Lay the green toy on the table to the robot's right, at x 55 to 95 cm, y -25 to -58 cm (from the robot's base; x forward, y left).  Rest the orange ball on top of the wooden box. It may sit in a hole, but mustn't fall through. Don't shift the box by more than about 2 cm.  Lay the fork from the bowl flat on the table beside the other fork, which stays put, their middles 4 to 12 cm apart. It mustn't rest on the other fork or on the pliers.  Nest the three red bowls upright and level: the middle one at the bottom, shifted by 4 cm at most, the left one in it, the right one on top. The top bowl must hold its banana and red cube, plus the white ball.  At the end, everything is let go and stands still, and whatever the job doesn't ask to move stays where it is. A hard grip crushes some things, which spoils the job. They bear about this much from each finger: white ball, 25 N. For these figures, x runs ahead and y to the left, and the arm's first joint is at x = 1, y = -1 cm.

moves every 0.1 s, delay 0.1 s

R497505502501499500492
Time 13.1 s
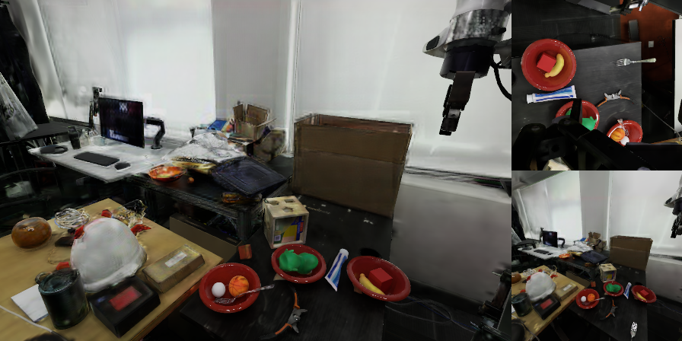C523 R591530373485596478442474423087e659431288

R493511504502497500492
R484526510504493501495
R475539516506489502500
R465556521508485502500
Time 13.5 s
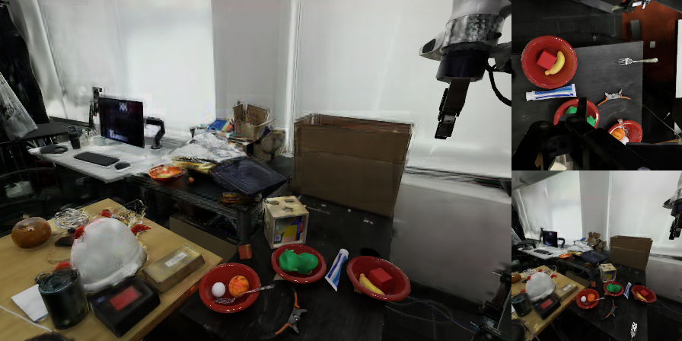C523 R589533374486597480445475420079e657430290

R459566525509482503500
R454573528509480503500
R453576530509479503500
R454577533510479502500
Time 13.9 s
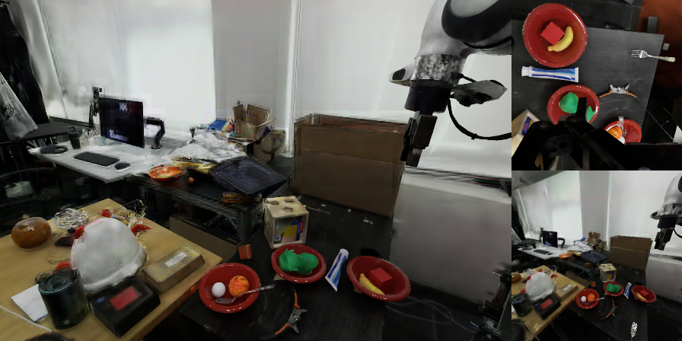C523 R578551380486598486461482410079e645430302

R453575535510479502500
R451574537511479502500
R449574538511479503500
R449575538511479503500
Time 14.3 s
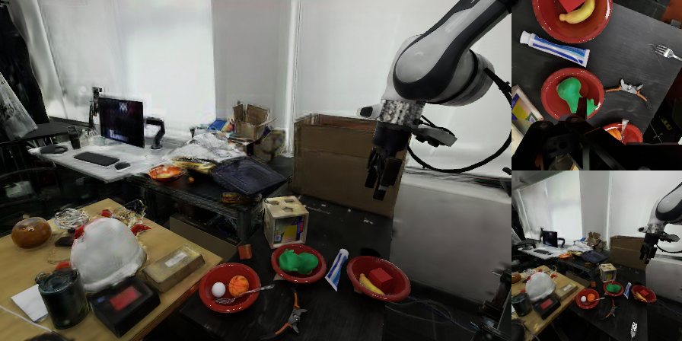C523 R566573388486599493481491402079e626434317

R449576539511479503500
R449577539511479503500
R449577540511479503500
R451573539510481503500
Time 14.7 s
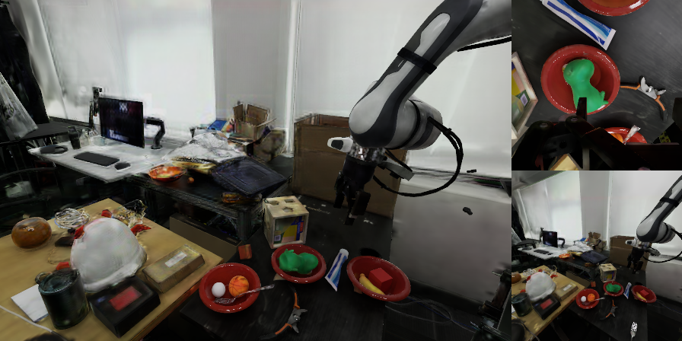C523 R552594396485599501503501400079e607447330

R453570538510482504500
R459559534508485504500
R464550531507487504500
R472535525506491504500
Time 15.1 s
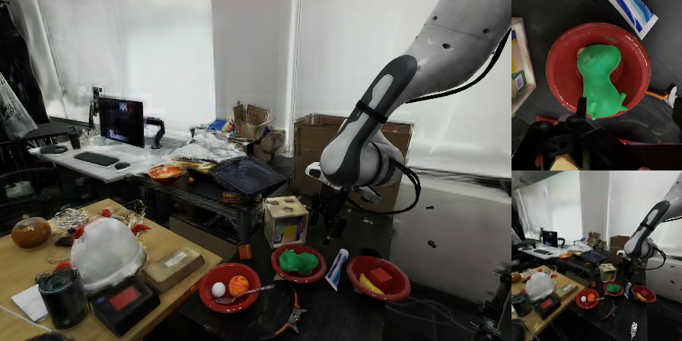C523 R541614404483598506521510403079e596463342

R478523521505493503500
R485512516504495502500
R490504512503497502500
R493500510502498502500
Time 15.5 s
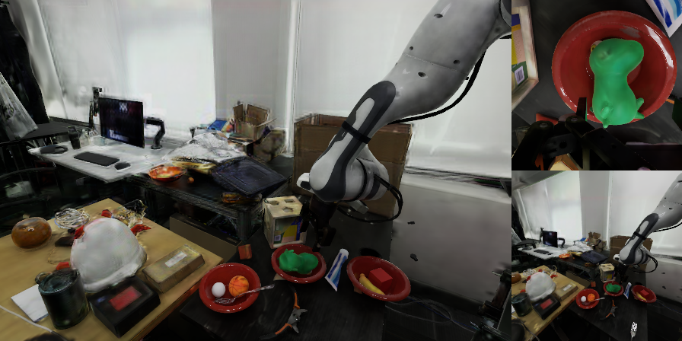C523 R536622408481598508527513405079e593472347

R495499508502498502500
R496499507
R497500506
R497500505
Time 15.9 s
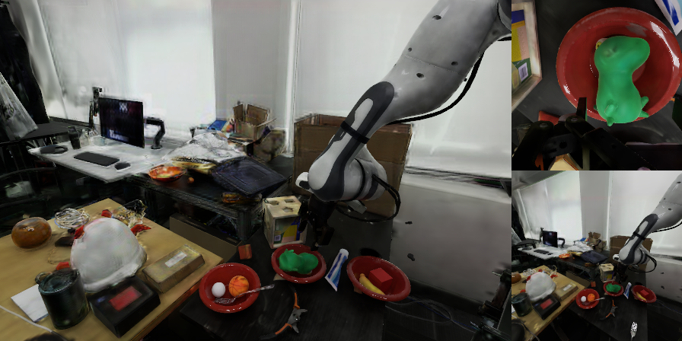C523 R536622409480598509528514405079e593472348

R498501503
R499501502
hold
hold
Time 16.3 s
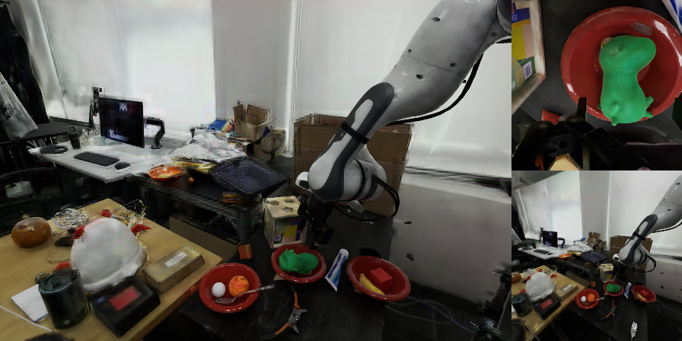C523 R535622410479597509528515405079e593473349

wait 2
R498506500
R496514501
R492529503
R489543504
R486552506
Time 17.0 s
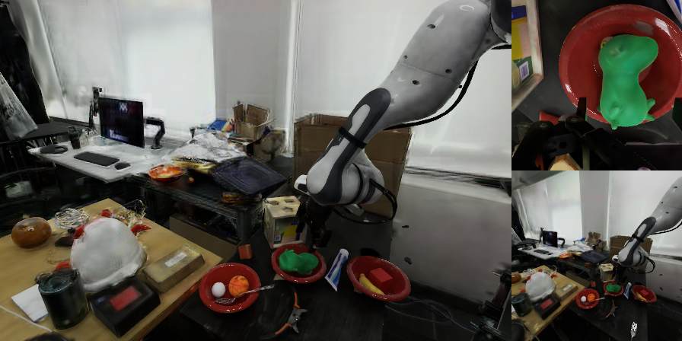C523 R534626410479597509529515405079e592476350

R484556508
R485548508
R487539509
R488528508
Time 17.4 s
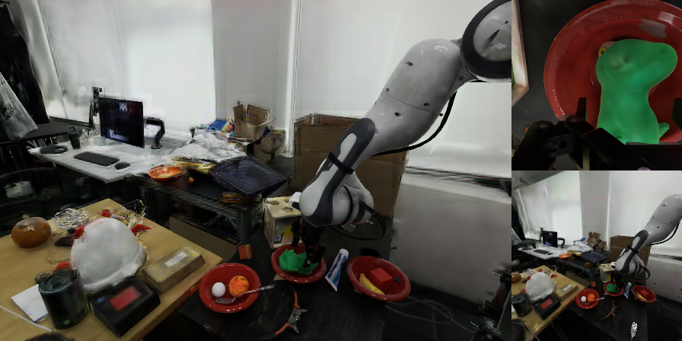C523 R531642411480597509530515406079e589490353

R490520507
R493511504
R496506500
R498502499
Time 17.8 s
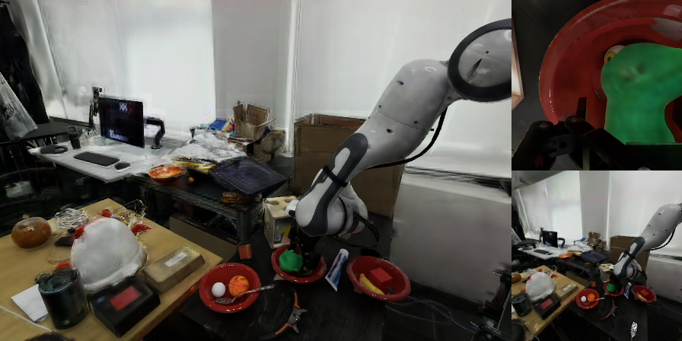C523 R530647412479597509530515406079e588496354

R499500498
R500499499500502500460
R500499498500502500460
R501500498500502500460
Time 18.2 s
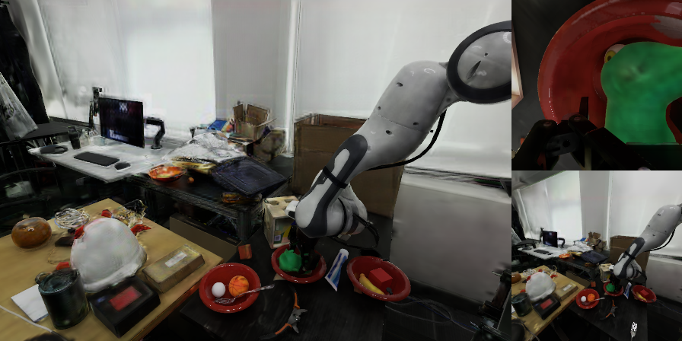C523 R529647412479597509530516406070e588496354

R501500498500502500460
R501500498500502499460
R502500498499502499460
R502499497497502497460
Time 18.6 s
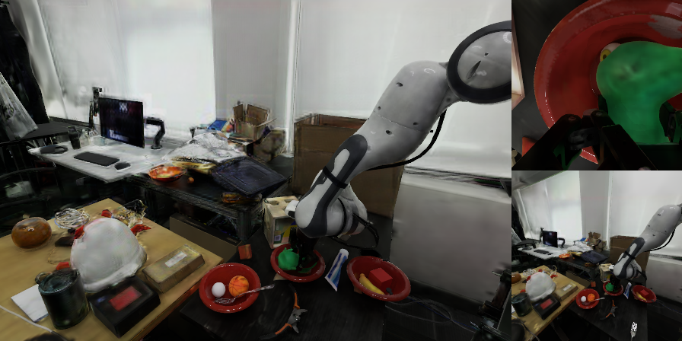C523 R529647412479597510529516406046e588496354

R503498496494501495460
R504496495487501488490
R505493494481500483490
R506486492479500481490
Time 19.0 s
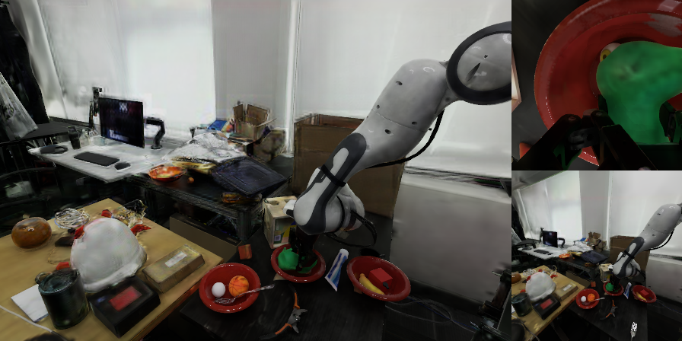C523 R530647411485599500529505404046e587496353

R505480493481500481490
R505465496488500486490
R506453497495501491490
R510449497502502493490
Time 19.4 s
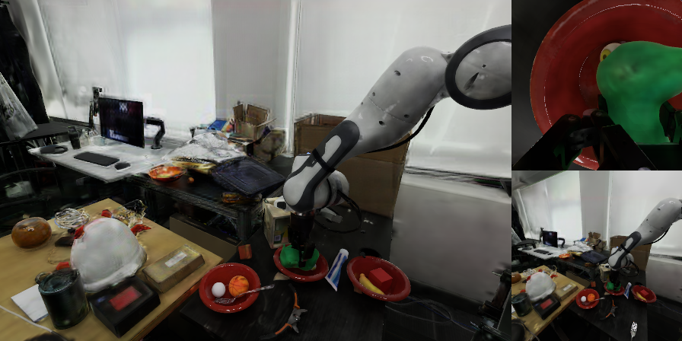C523 R531641411499599486528487405046e585494350

R516446495506504493490
R518453492506504493490
R518461490505504494490
R514472491504502496490
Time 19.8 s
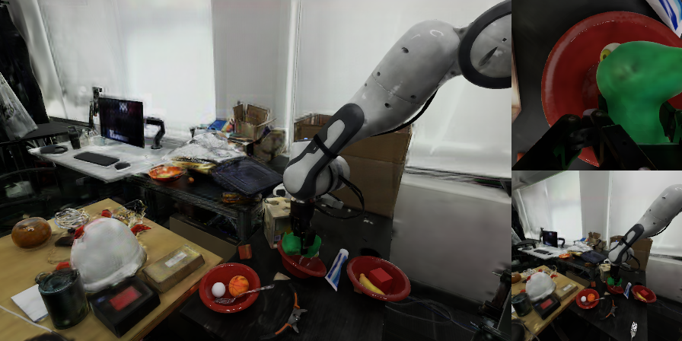C523 R533631412503600491524491403046e584487347

R511481493502501497490
R509487494
R507489495
R505489496
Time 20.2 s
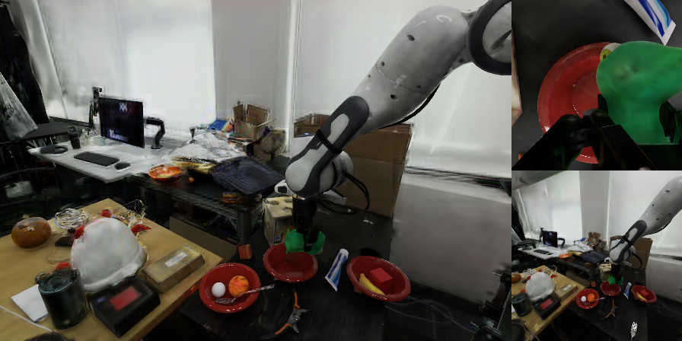C523 R535628411506600493523492403046e583483344

R503488497
R502489497
R501491497
R501495497
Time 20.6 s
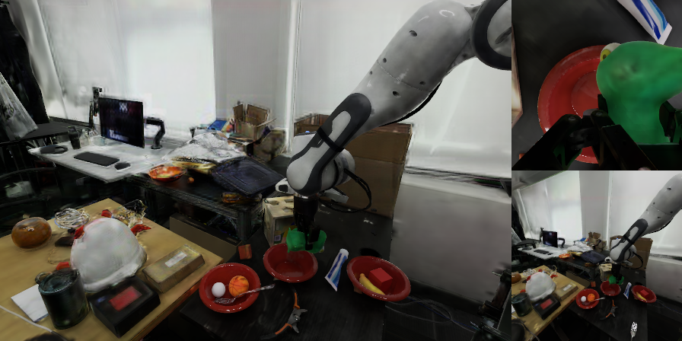C523 R536625410506600494523492403046e583481343

R501499498
hold
R501502501
R500502502
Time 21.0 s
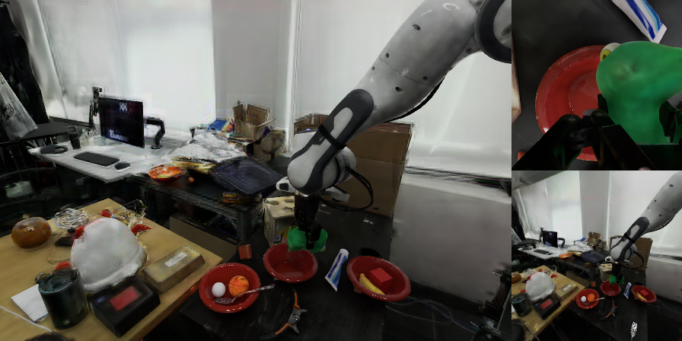C523 R536624409507600493523492403046e584480343

R499502502
R498502501
R498502501
R498502501
R498502501
R498502501
R498502501
R498502501
R498502501
R498502501
R498502501
R498501501
R499501501
R504500506501501500490
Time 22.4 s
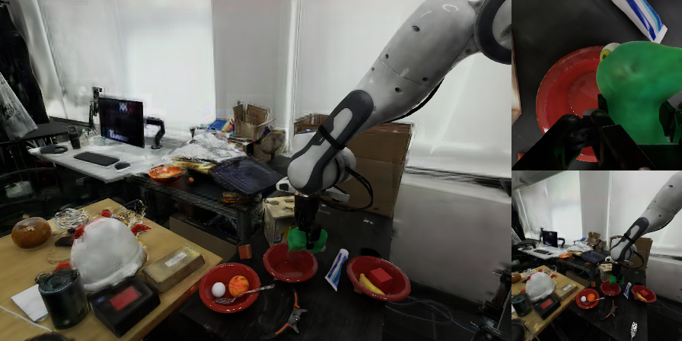C523 R536625410507600494523492403046e583480343

R510500510
R526498524504502499490
R541497538507503497490
R558496551510504496490
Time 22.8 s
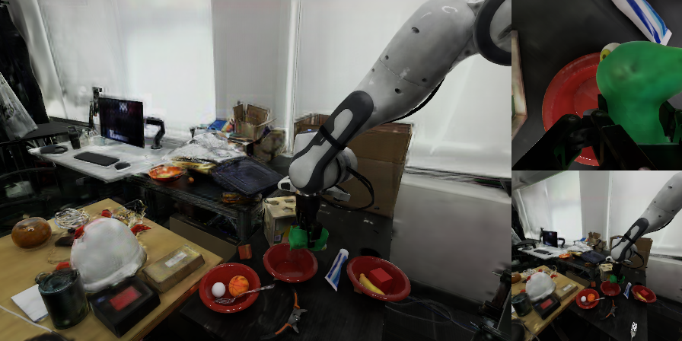C523 R540625415507600496521495402046e585481344

R568495557511505495490
R573497558511505495490
R573498557510505495490
R572501557510504495490
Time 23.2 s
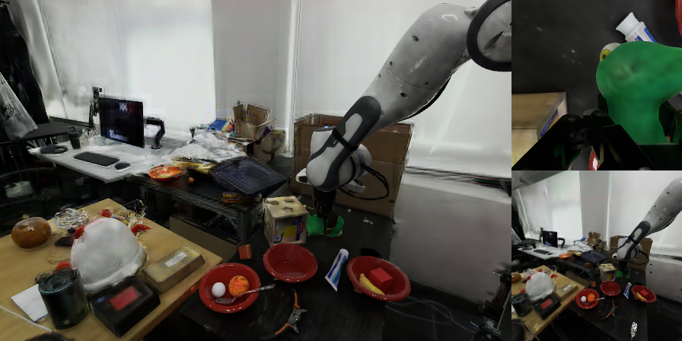C523 R561624433513599507515505401046e588482349

R571504557509503495490
R570509558509502496490
R569512561509502496490
R566515562508502496490
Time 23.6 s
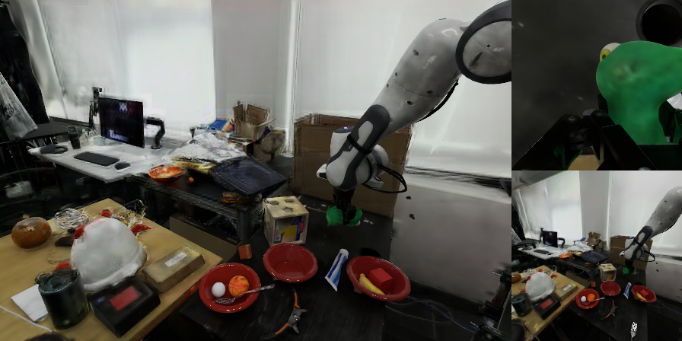C523 R581625448518597514511512401046e592485354

R564516563508501496490
R553521555507501497490
R543526547506500497490
R526537532504499498490
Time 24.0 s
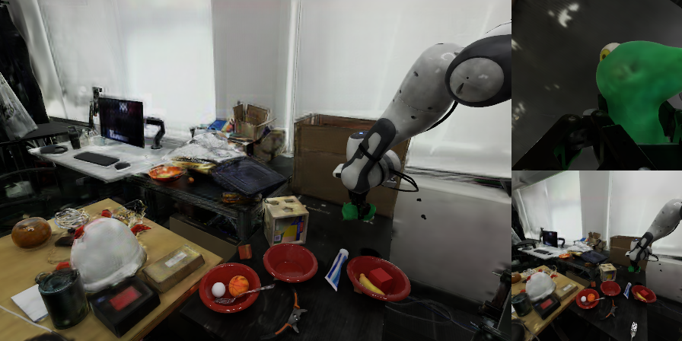C523 R603631465522595521507519402046e599495362

R512546521503498498490
R502544513502498499490
R497539510
R496528509
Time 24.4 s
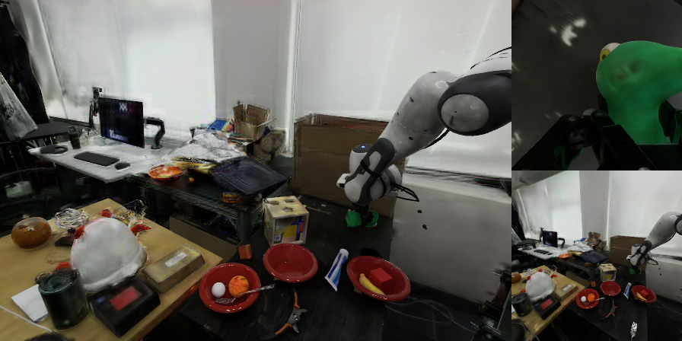C523 R607644467524595522509520402045e602507366

R498519509
R499509509
R500503509
R500500507
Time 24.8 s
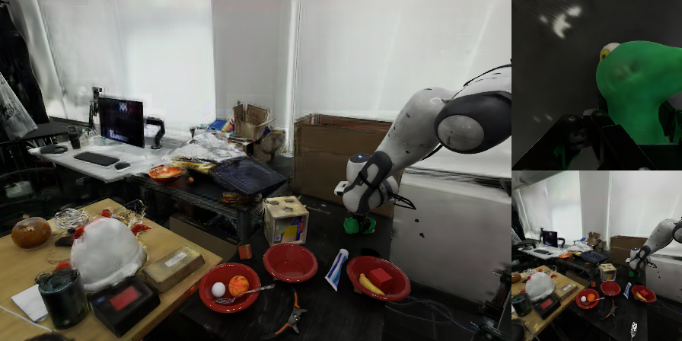C523 R606649468524594522510521403045e602513366

R500498506
R501499504
R501499503
R501500503
